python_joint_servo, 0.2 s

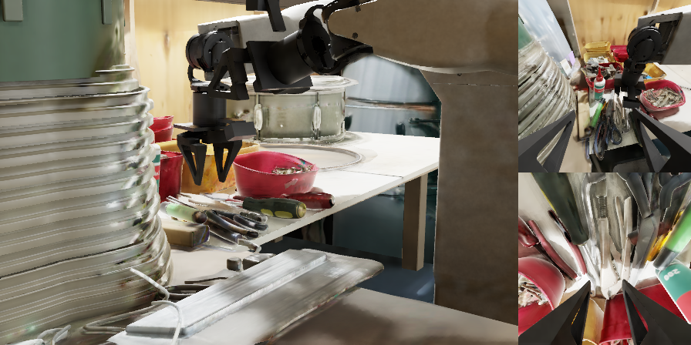R joints -57 -11 91 85 33 -6 81, 448 167 57, 1 0 -100, 32 95 0, 47. L joints -53 2 17 -144 8 23 17, 306 276 218, 92 -14 -37, -15 -99 0, 89. Camera -266 1048 275, 56 -81 -18, -82 -57 0
right.servo_j([-0.986, -0.184, 1.584, 1.485, 0.568, -0.111, 1.410])
right.gripper.move(0.047)
left.servo_j([-0.933, 0.043, 0.288, -2.518, 0.137, 0.407, 0.305])
left.gripper.move(0.089)

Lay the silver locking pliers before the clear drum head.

right.servo_j([-0.979, -0.174, 1.589, 1.462, 0.566, -0.091, 1.402])
right.gripper.move(0.037)
